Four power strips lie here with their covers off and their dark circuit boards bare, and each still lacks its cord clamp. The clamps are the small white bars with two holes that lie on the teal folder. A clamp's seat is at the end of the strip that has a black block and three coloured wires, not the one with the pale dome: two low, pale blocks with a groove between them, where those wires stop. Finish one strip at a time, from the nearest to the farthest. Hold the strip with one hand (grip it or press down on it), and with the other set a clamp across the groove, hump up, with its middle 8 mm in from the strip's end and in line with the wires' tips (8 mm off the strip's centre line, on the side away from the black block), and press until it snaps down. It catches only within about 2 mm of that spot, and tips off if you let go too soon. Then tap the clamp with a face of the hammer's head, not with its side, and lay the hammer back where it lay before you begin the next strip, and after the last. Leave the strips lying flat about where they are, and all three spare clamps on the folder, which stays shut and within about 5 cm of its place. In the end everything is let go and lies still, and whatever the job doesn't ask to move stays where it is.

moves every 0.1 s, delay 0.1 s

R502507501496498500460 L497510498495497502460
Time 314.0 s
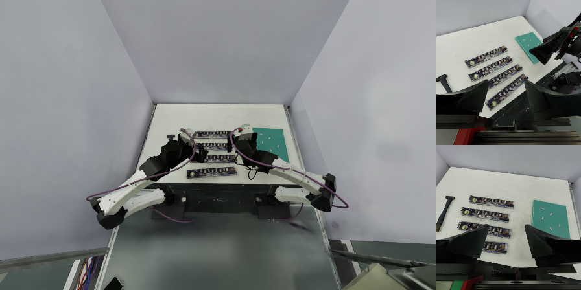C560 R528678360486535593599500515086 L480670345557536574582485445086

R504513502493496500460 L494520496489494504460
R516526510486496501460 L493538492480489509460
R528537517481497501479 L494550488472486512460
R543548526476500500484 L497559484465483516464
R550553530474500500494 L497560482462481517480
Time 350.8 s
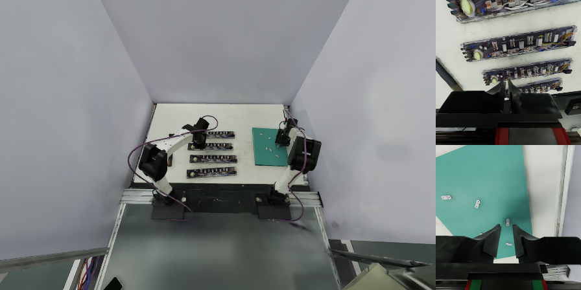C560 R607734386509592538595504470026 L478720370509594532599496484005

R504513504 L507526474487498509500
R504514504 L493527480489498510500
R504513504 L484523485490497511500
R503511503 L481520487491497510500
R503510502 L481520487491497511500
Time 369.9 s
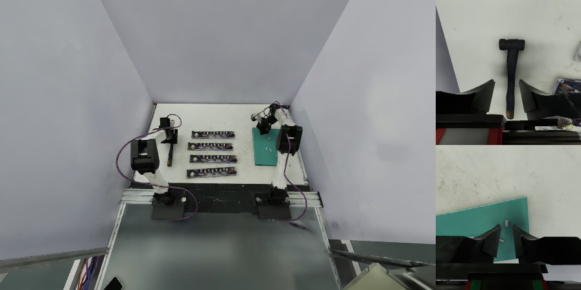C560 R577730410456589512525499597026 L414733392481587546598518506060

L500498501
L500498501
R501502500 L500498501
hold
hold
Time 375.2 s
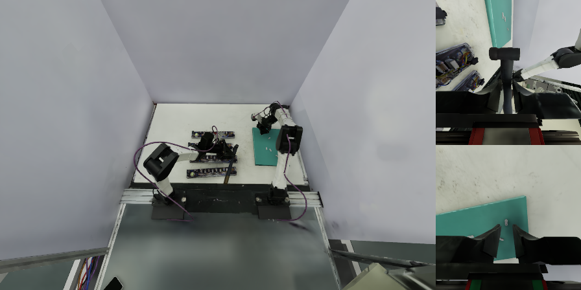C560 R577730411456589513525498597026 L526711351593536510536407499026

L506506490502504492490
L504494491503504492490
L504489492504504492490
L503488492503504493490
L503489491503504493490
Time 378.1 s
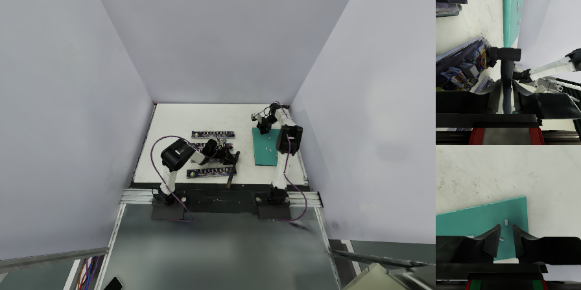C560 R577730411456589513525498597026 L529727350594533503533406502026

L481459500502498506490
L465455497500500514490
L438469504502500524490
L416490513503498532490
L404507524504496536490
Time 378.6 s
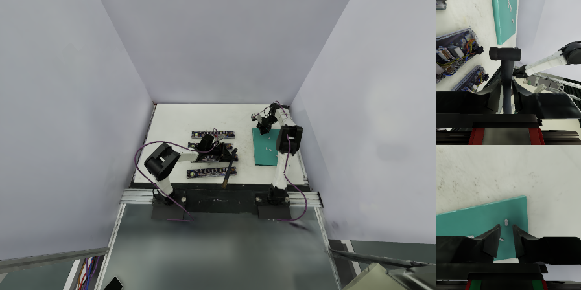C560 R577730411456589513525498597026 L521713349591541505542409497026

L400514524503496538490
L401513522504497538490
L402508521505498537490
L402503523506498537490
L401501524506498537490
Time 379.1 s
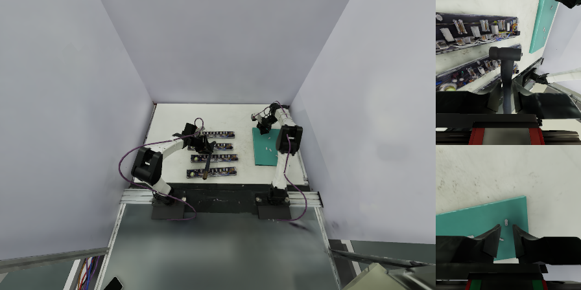C560 R577730411456589513525498597026 L487716364567572519574433495026

L400500525506497537490
L400501525505496537490
L399505524503495538490
L398507525502494538490
L397507526502493538490
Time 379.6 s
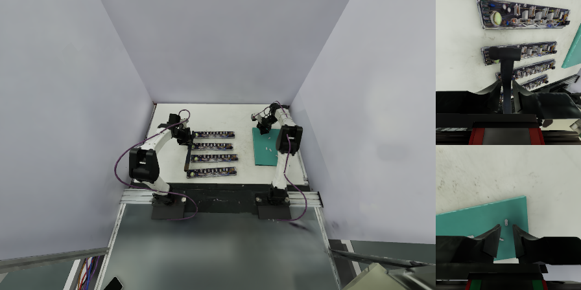C560 R577730411456589513525498597026 L453716379532588535594467495026

L396505528503493538490
L400505531504492536490
L403505535507491535490
L428521531506492527490
L450535525506494519490
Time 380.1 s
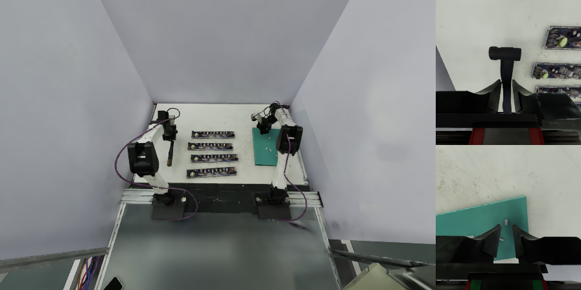C560 R577730411456589513525498597026 L421722391494591542600505503026

L474543512502496511490
L487549497497497506490
L492539490494497504490
L492526490495497504490
L491514494497497504490
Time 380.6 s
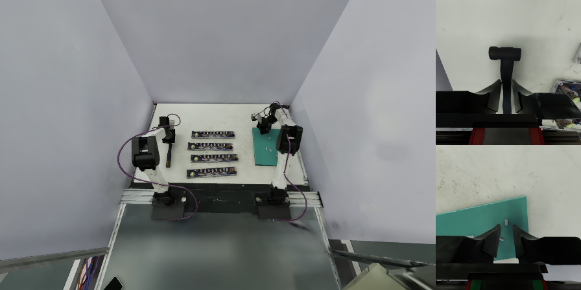C560 R577730411456589513525498597026 L415737393487590542599512505026

L490509495498497504490
L491509495497497504490
L491509493496497504490
L491508492496497504515
L491506492496497504515
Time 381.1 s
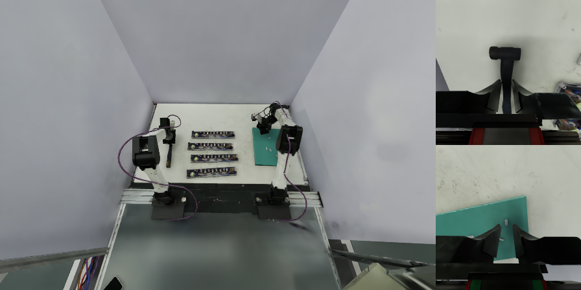C560 R577730411456589513525498597026 L415739394487589543599513505026

L491498492498497504514
L491492488498497504500
L494480478493497502500
L497468470489496501500
L516457470487497499500
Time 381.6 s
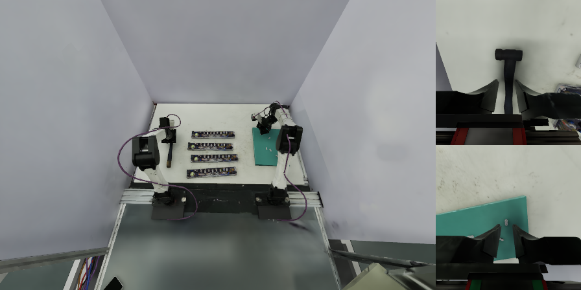C560 R577730411456589513525498597026 L414737395485588545599514506040

L535451475487498498500
L560464480487501496500
L576480478485503495500
R499502500498500500500 L581496472482503495468
R499504499497500501500 L579504471480503495468
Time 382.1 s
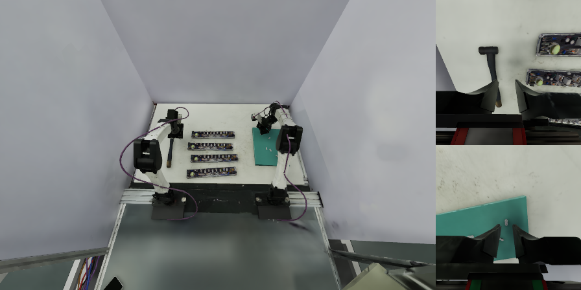C560 R577730411456589513525498597026 L434722394492590542599510498035

R499507500496500501500 L575509472479502496478
R498510499495500501500 L571510473479503497500
R498510499495500501500 L564508476481502498500
R498510498496500500500 L557506479484502498500
R499508499 L543509482486501499500
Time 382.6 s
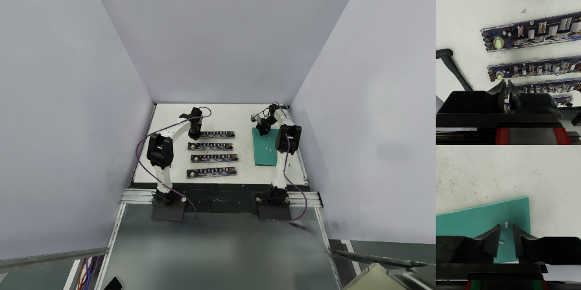C560 R577734410456589510525502597026 L466722391502595531599503485005

R499507500 L531512484488500500500
R500507500 L513515485489499502500
R500509500 L501516485490498504500
R500508500 L494512486491498504500
R499508499 L493508487492498504500
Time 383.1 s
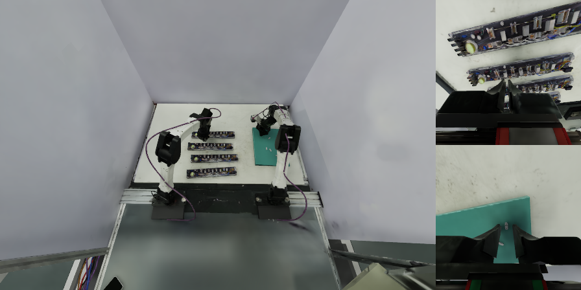C560 R577735411456589509525502597026 L479726390506596527598499481005

R499507499 L493507487492498504500
R499507498 L493507487492498504500
R500506498 L493507487492498504500
R500506498 L493506487493498504500
R500505498 L493505488493498504500
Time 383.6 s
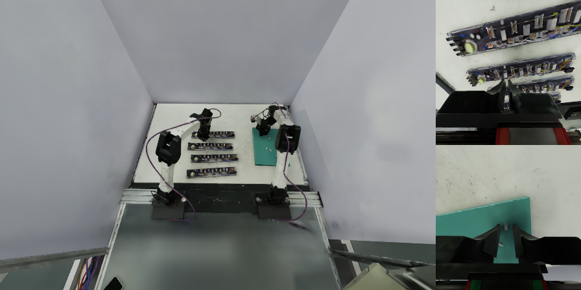C560 R577736411456589509525502597026 L478727390505597525598499481005

R500504499 L494502490495498503500
R500504499 L495500492496499502500
R500504499 L497499495
R500503499 L498499497
R500504499
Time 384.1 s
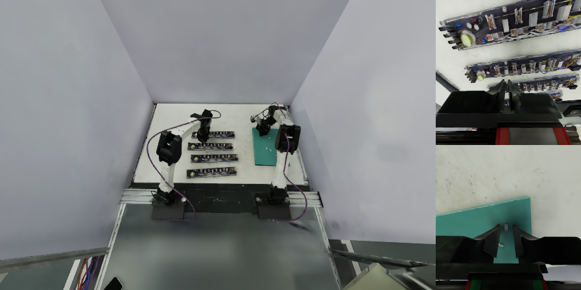C560 R577736411456589509525502597026 L477727387503598520599501483005

R500503499
R500503499
R500503499
R500504499499500500474 L500503503
R501505498499500500474 L500505505
R500505496498500500483 L500510506
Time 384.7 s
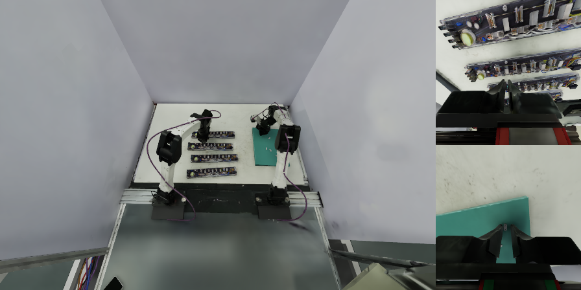C560 R577736411456589510525501597011 L477727387502598519599501483005

R500505494497500500495 L500514507
R499505494497500500495 L501515508
R500505494497500500495 L501516508
R500498493496502500494 L501514506
R500492492494504500494 L500514504
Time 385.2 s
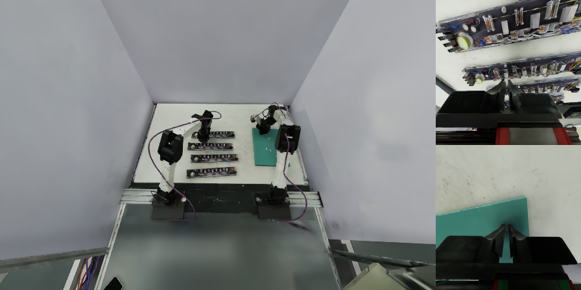C560 R578736412456589510524501597006 L477731388502598519599501483005

R493477496497514501494 L498515500
R486462500499524501494 L497516498
R467460498502539501494 L495518495498500502500
R449457497506550502494 L495518495497500502500
R436457492509555501494 L495519495497500502500
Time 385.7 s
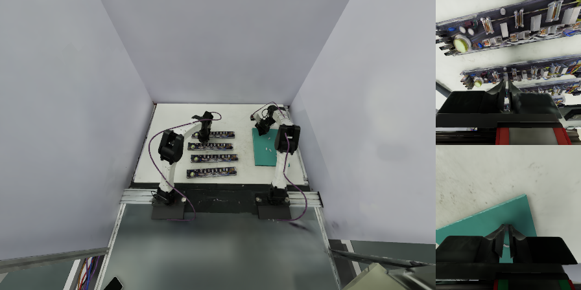C560 R574736408459591512546509588006 L478733388503598520599501483005

R432457495512557501494 L494520493496500502500
R437460498513559500494 L495517494497500502500
R443465496512561500494 L495515494497500502500
R445468494512559500494 L495514495497500501500
R446469491512557501494 L495514495497500501500
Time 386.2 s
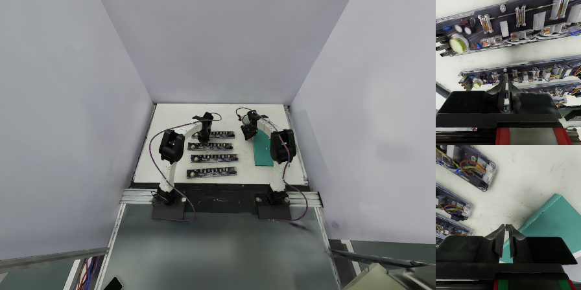C560 R548732396480594529588504548006 L477735388502598518599501483005

R448469494514549502494 L495514495497500501500
R452468498515543503494 L496514494497501502500
R463478504514531503494 L495514494497500502500
R472487509513521504494 L495514494497500502500
R485493511510512503494 L495515495497500502500
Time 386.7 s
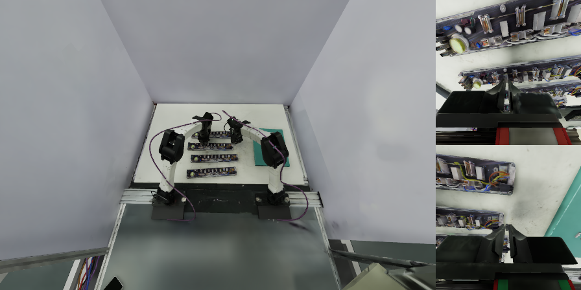C560 R528732389498592538600499506006 L477735388502598518599501483005

R493497511508506501494 L495514495497500502500
R496494510508503501494 L495514494497500501500
R497490509508502501494 L495514495497500501500
R496487509508502501494 L495514494497500501500
R495485510508501501494 L495514494497500502500
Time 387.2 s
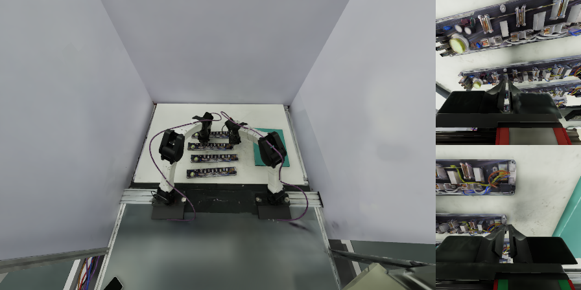C560 R527735389501592539600499499006 L477735388502598518599501483005

R495485510508501501494 L495514494497500502500
R495485510508501501494 L495514494497500502500
R496485509507501501494 L495514495497500502500
R497486507505501502494 L495515494497500502500
R498487505504501502494 L495514495497500501500
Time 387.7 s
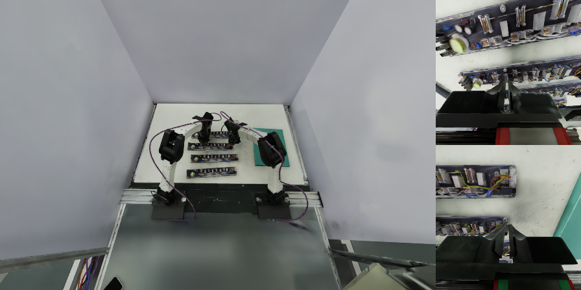C560 R526735390502591542600499498006 L477735388502598518599501483005

R498488504503500502494 L495514494497500501500
R499489503503500502494 L495514495497500501500
R499492502 L496514494497501502500
R499496501 L495514494497501502500
L495514494497500502500
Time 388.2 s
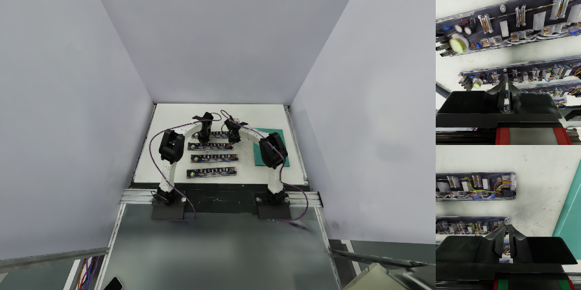C560 R526731392500589546600501498006 L477735388502598518599501483005

R501503498 L495514495497500502500
R501503498 L495515495497500502500
R501503498 L495515495497500501500
R501503498 L495514495497500501500
R501503498 L495514494497500501500
R501503498 L496514494497500502500
R501503498 L495515494497500502500
R501503499 L495515494497500502500
R500502499 L495514495497500502500
L495514495497501502500
L495515495497500501500
R499502498499500499494 L495514495497500501500
R498503497498499499494 L495514494497500501500
R498504496498499499494 L496515494497500502500
R497505495497498498494 L495515494497500502500
R497506494497498498494 L495514494497500502500
R497507495497499498494 L495514495497500502500
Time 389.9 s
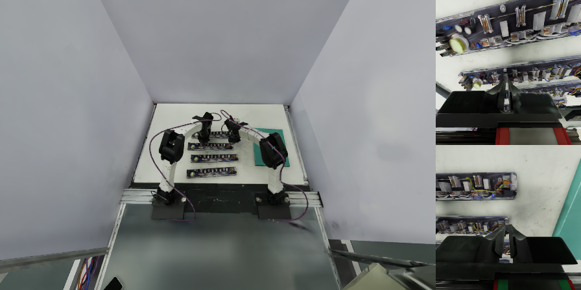C560 R525731391500589546600501498006 L477735388502598518599501483005

R498507496498499499494 L495514494497500502500
R499508497 L495514495497500501500
R499508497 L495514495497500501500
R499509497 L495514494497500501500
R499509497 L496514494497501502500
R499509498 L495514494497501502500
R499508498 L495514495497500502500
R498508498 L495514495497500502500
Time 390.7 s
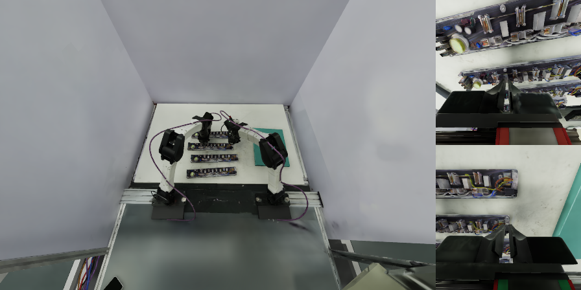C560 R525732390500589545600500499006 L477735388502598518599501483005

R498507499 L495514495497500502500
R498507499 L495514495497500501500
R499505499 L495514495497500501500
L495514494497500501500
L496515494497500502500
L496515494497500502500
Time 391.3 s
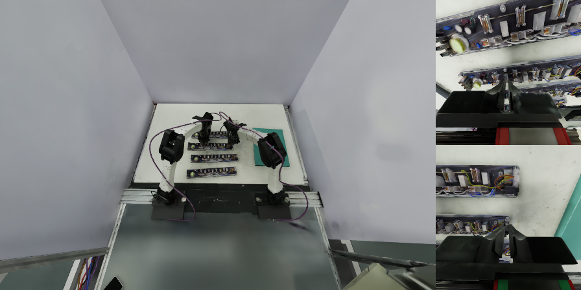C560 R525734390501590544600499499006 L477735388502598518599501483005

L495514495497500502500
L495514495497500502500
R500500500499500500494 L495515495497500502500
R500501500 L495514494497500501500
R500502500 L495515495497500501500
R500502500 L495514495497500501500
R501504499498500499494 L495515494497501502500
R501505498 L495515494497501502500
R501506497 L495514494497500502500
R502506496497500498494 L495514495497500502500
R503508495497500498494 L495514495497500502500
R503510494496500498494 L495514494497500501500
R503509494496500498494 L495514494497500501500
R503509494496500498494 L495514494497500501500
R503509494496500498494 L495515494497500502500
R504509494496500498494 L495515494497500502500
R504509494496500498494 L495515494497500502500
R504509495496500498494 L495514495497500502500
R503509495496500498494 L495514495497500502500
R503508495497500498494 L495515494497501502500
R503508495497500498494 L495514494497500501500
R503507495497500498494 L495514495497500501500
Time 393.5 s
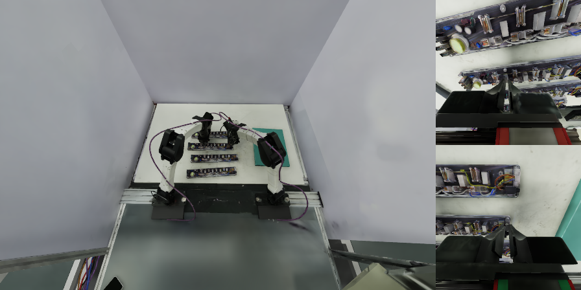C560 R525735390501590543600499499006 L477735388502598518599501483005

R505511493496500497494 L495515495497500501500
R507515491495500496494 L496515494497500502500
R510524484491500495494 L496514494497500502500
R514534477488500493494 L495514494497500502500
R517539471485499492494 L495515495497500502500
R520547464482499490494 L495514495497500501500
R523554458479499489494 L495514495497500501500
R527560452476499487494 L495514495497500501500
R529563449475499486494 L495514494497501502500
R530563446474499486494 L495514494497501502500
R530561447475499486494 L495514495497500502500
R530561447475499486494 L495514495497500502500
R530561447475500486494 L495514495497500502500
R530561447475500486494 L495514494497500502500
R530561447475499486494 L495514495497500501500
R531561447475499486494 L496514494497500501500
R531561447475499486494 L496514494497501501500
R530561447475499486494 L497514494497501502500
R533565442472499485494 L496514494497501502500
R536570437470499484494 L496514494497501502500
R539574432468499483494 L496514494497500502500
R542578427466499481494 L496514494497501501500
R542578427466499481494 L496514494497501501500
R542577428466499482494 L496514494497500501500
R542577428466499482494 L496514494497501502500
R541577427466499482494 L496514494498501502500
R541577427466499482494 L496514494497501502500
R541577428466499482494 L496514494497500502500
R541577428466499482494 L496514494497500501500
R541577427466499482494 L496514494497501501500
R544581422464499480494 L496514494497501501500
R548585417462499479494 L496514494497501502500
R551589412459499478494 L496514494498501502500
R554592407457499477494 L496514494498501502500
R553592407457499477494 L496514494497500502500
R553592407457499477494 L496514494497500501500
R553592407457499477494 L496514494497500501500
R553591407457499477494 L496514494497501501500
R553591407457499477494 L496514494497501502500
R553592407457499477494 L496514494497501502500
R553591407457499477494 L496514494497501502500
R553592407457499477494 L496514494497501502500
R500500500500500500494 L496514494497501502500
L496514494497501501500
R501502498 L496514494497500501500
R503510494496500498494 L496514494497501501500
R504509492496500498494 L496514494497501502500
R504508492496500498494 L496514494498501502500
R504508492496500498494 L496514494497501502500
R504507492496500498494 L496514494497501502500
R504506492496500498494 L496514494497500501500
R504505492496500498494 L496514494497500501500
R504504492496500498494 L496514494497501502500
R504503492496500498494 L496514494497501502500
R504501493496500498494 L496514494497501502500
R504501493496500498494 L496514494497500502500
R503501495497500499494 L496514494497500502500
R501500498499500500494 L496514494497501501500
R500500500500500500494 L496514494497501501500
L496514494497501501500
L496514494497501502500
R501501498 L496514494497501502500
R501500498 L496514494497501502500
R501501498 L496514494497501502500
L496514494497501502500
L496514494497501502500
L496514494497501501500
L496514494497500501500
R501500499499500500514 L496514494497500501500
R501500499499500500512 L496514494497501502500
R500500499500500500511 L496514494497501502500
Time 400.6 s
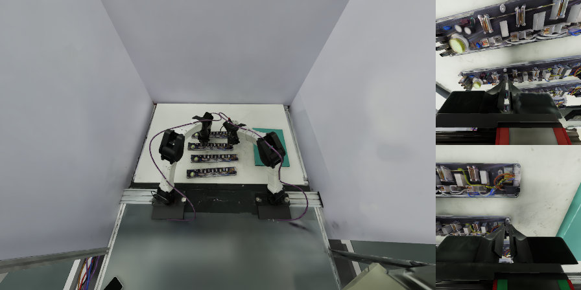C560 R525736390502590543600498499012 L477735388502598518599501483005

L496514494497501502500
L496514494497501502500
L496514494497500502500
R498498501 L496514494497500502500
R498496502501500501500 L496514494497501501500
R498490502 L496514494497500501500
R498484502 L496514494497500501500
R498475502 L499503498500501500500
R497466504 L501492502502501499500
R505453508504503501500 L500481502
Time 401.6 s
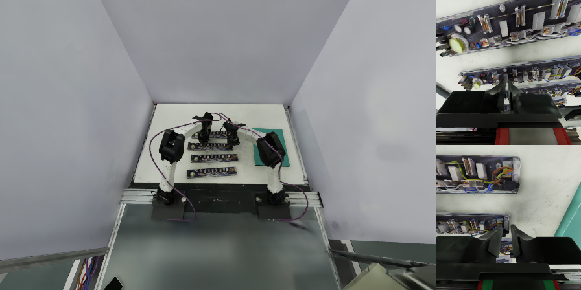C560 R525735387502592539600497500017 L478735388502598518599501483005

R512443511506506501500 L500471502
R536449520509515503500 L490459505505501501500
R559455528513523504500 L481449510508501501500
R582464534515530504509 L453455516515499503540
R594474533514533502509 L426459522521496504540
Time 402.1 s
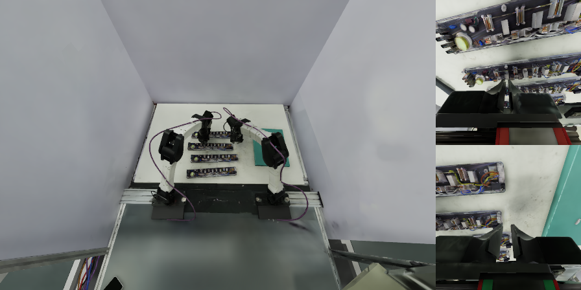C560 R534728388506593537599498489019 L476731388501598518598502482010

R592480532514533501506 L405468521523494506540
R589482533514532500500 L398477520523493508517
R588481532515531499500 L402483521523494509513
R589479532515531498500 L406486520523496509500
R582479531515528497500 L414486519522496508500
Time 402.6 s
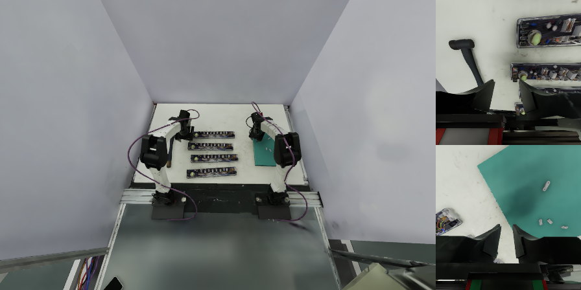C560 R569729394520592533587499451026 L441727390492594532599510495060

R576480530514525496500 L420484520522496508500
R560487528513520496500 L442493519519497506500
R548493529512515495500 L461504515515498505500
R532497524511510495500 L481507509510500504500
R521496520509506495500 L491507505506501503500
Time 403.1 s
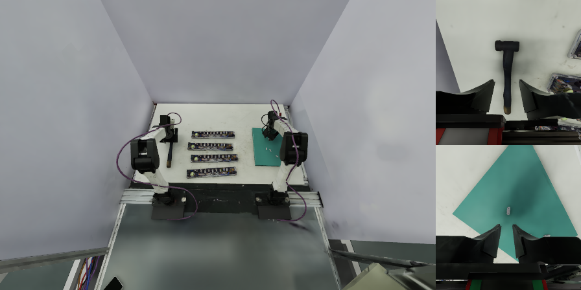C560 R590732398528591530571502430026 L416732391483589542599516506060

R516490518509504495500 L496500507505501502500
R515488515508504495500 L497496508505501502500
R515489513507504495500 L497495507504501502500
R515489512507504495500 L497495506504501502500
R515488512507504495500 L497495505504501502500
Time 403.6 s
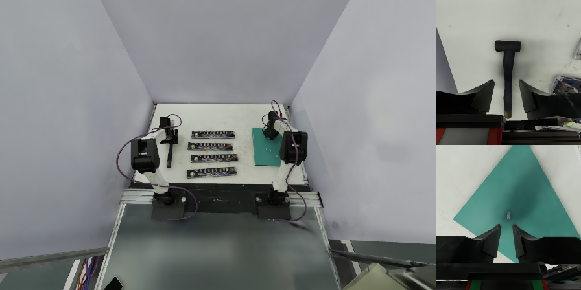C560 R591733399528591532571503429026 L415734391483588544599516506060

R515488512507504495500 L497495505504501502500
R513489511506503495500 L497495504503501502500
R510490508505503496500 L498495504503500501500
R505491506504501498500 L498495503
R502493504503500499500 L499495502
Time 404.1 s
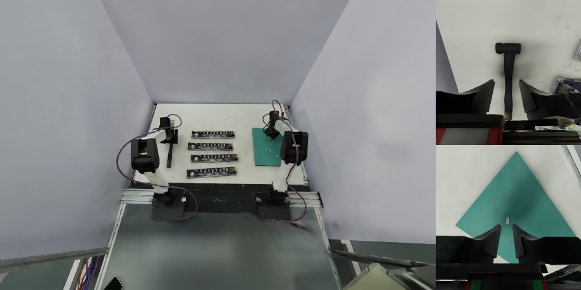C560 R595732401533588534568503427026 L415734392482587546598517505060

R500494503 L499496500
R499494501 L499496500
R499495500 L499496500
R499495500 L499496500
R499495500 L499496500
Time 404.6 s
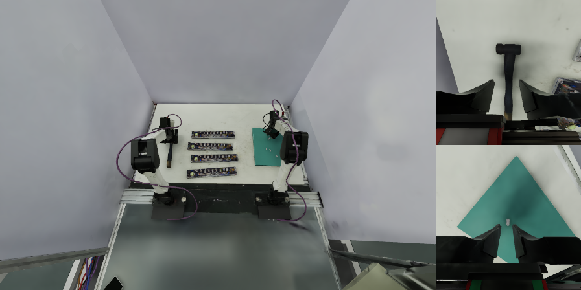C560 R595731402534587535568503427026 L415734393482587546598517505060

R499495500 L499498500
R499497500
hold
hold
hold
